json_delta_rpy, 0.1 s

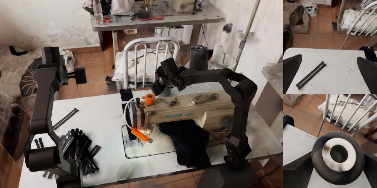R 439 -128 120, 74 10 -66, 34 -91 25, 59. L 354 323 280, 75 -3 -66, -2 -100 2, 86. Camera -409 143 895, 70 -13 -70, -18 -98 0

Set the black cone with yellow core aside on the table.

{"right": {"position": {"x": 0.2, "y": 0.1, "z": -0.4}, "grip": 0.22}}
